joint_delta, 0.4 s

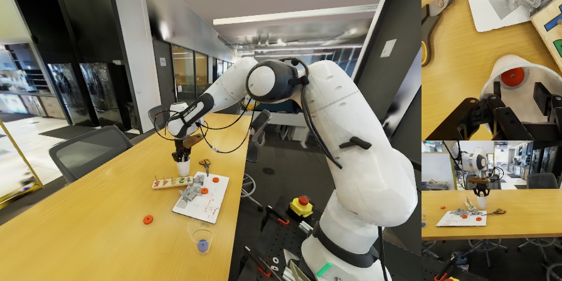R joints -8 40 11 -90 -10 130 -3, 704 11 79, 0 0 -100, -17 99 0, 41. Camera 106 448 565, 60 -68 -43, -75 -66 0

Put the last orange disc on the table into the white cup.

R498479504501506477497499
